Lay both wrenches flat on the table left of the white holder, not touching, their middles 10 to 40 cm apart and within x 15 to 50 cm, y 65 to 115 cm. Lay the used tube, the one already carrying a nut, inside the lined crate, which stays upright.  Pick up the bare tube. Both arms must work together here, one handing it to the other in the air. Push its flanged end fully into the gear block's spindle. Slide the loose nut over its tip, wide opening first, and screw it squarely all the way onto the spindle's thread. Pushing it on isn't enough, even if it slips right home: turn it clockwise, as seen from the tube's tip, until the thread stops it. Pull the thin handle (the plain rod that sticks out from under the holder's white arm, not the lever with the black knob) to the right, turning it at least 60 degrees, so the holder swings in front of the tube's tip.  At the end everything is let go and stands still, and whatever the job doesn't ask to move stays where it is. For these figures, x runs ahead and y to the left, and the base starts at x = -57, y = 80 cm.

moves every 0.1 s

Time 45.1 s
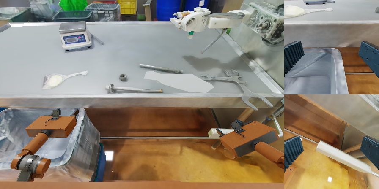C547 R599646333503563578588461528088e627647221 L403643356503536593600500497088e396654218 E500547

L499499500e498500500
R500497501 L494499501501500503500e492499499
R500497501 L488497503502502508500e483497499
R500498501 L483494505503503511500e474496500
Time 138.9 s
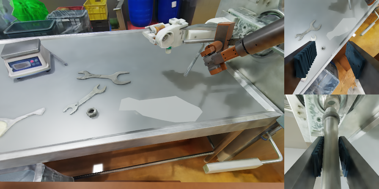C547 R608573417566516573505596474019e596507320 L460503332528590533576500435046e426459235 E500547

R505500499
R506500499
R506500500
R505500500
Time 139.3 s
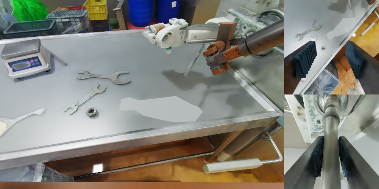C547 R611573416566516573505596474019e597507320 L460503332528590533576500435046e426459235 E500547

R505500500
R505500500
R505500501
R505500501
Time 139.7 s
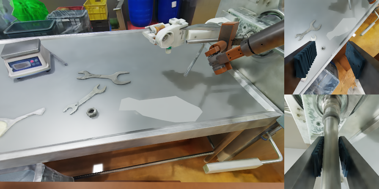C547 R613573417566516573505596474019e599507320 L460503332528590533576500435046e426459235 E500547

R504500500
R505500500
R505500501
R503500500
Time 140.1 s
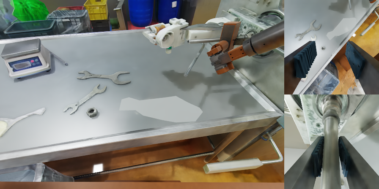C547 R614573417566516573505596474019e600506319 L460503332528590533576500435046e426459235 E500547

R502500500
R503500501
R503500501
R503500500
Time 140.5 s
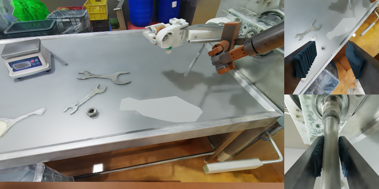C547 R615573417566517573505596474019e601506319 L460503332528590533576500435046e426459235 E500547

R503500500
R503500500
R503500500
R503500500
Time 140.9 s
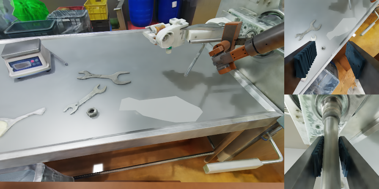C547 R616573417566517573505596474019e601506319 L460503332528590533576500435046e426459235 E500547

R503500501
R503500501
R502500500
R502500500
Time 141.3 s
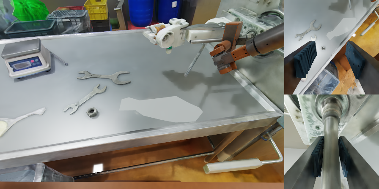C547 R617573417566517573505596474019e602506319 L460503332528590533576500435046e426459235 E500547

R503500500
R504500500
R500500500
R500500500
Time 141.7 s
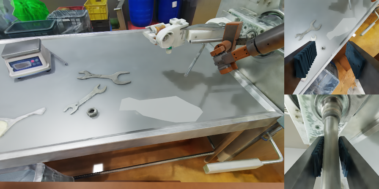C547 R617573417566517574505596474019e602506319 L460503332528590533576500435046e426459235 E500547

hold
hold
R501500500500500500527
R501500500500500500527
R501500500500500500521
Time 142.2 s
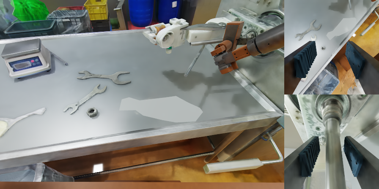C547 R618573417566516573505596474040e602506319 L460503332528590533576500435046e426459235 E500547

R500500500500500500509
hold
hold
hold
R501499494500500500526
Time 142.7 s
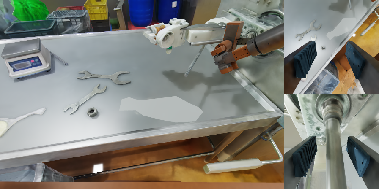C547 R618573417566516573505596474045e602506319 L460503332528590533576500435046e426459235 E500547

R501497489500500500526
R501496487500500500517
R502495487500500500505
R502495487
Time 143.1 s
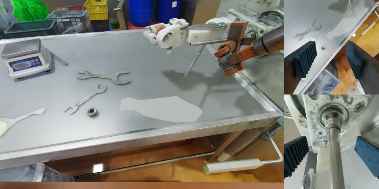C547 R619571413566516573505597474071e604503317 L460503332528590533576500435046e426459235 E500547

R502495487
R502495486
R501496488
R491479485
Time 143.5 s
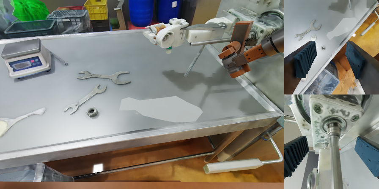C547 R619568406567516573505596474071e605498313 L460503332528590533576500435046e426459235 E500547

R482461480
R477451478
R476451479
R476451479
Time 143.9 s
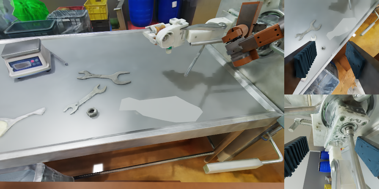C547 R611549397567516572505596474071e602485302 L460503332528590533576500435046e426459235 E500547

R476451479
R476451479
R476451479
R486472488
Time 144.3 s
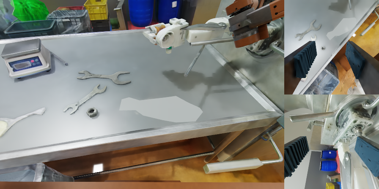C547 R602532389567516572505596474071e598475290 L460503332528590533576500435046e426459235 E500547

R495492497
hold
hold
hold
R495504503500499500500e499502503
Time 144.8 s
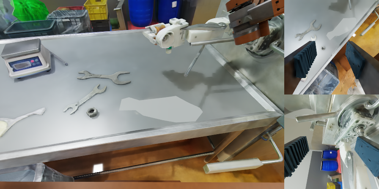C547 R601529388567515573505597475071e597475290 L460503332528590533576500435046e426459235 E500547

R480514509499496502500e495507511
R460529518498492505500e491515521
R439545523497488507500e486524532
R421561524496485510500e481534540
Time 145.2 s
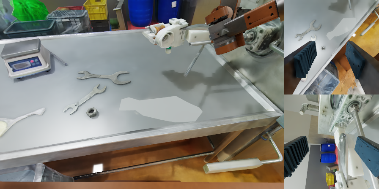C547 R581543396555523581501596473071e593483299 L460503332528590533576500435046e426459235 E500547

R406574520494483514500e477543545
R394583512492482517500e474553546
R384590501490483520500e471563546
R378592487489484524500e469571542
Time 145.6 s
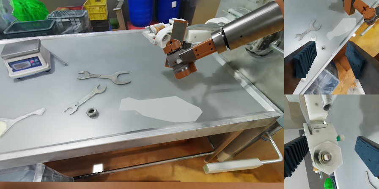C547 R542573400528540587487592462071e583502316 L460503332528590533576500435046e426459235 E500547

R376591473487485527500e468577535
R379584461485488529500e468582527
R384574452483492530500e467584518
R392564446482495530500e467584509
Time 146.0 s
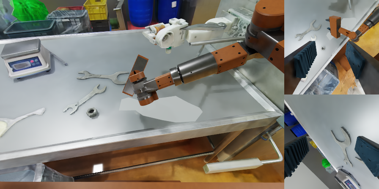C547 R484610383487563577457566439071e568539327 L460503332528590533576500435046e426459235 E500547

R403552444481497529500e469581500
R415541446481500527500e471575493
R428531451482503524500e473567487
R439524456483504522500e476559483
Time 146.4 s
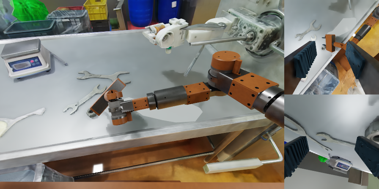C547 R450625362461570560437527427071e557568325 L460503332528590533576500435046e426459235 E500547

R452518464484504518500e480549483
R464513472487504514500e484538484
R475509481490504510500e488527487
R486506489494502506500e493516492
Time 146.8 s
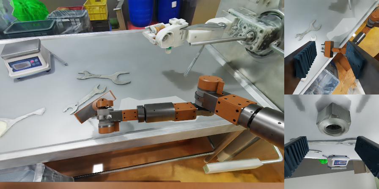C547 R437630351451571550431503428071e551583319 L460503332528590533576500435046e426459235 E500547

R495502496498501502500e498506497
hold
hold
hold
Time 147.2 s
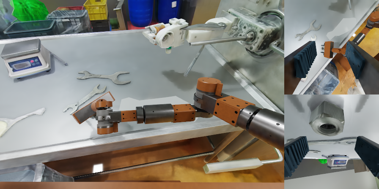C547 R435630351450571549431501428071e550584318 L460503332528590533576500435046e426459235 E500547

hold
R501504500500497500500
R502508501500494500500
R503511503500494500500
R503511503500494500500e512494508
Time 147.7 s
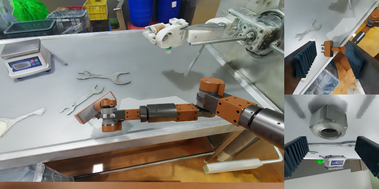C547 R435632351447571546435500424071e553585319 L460503332528590533576500435046e426459235 E500547

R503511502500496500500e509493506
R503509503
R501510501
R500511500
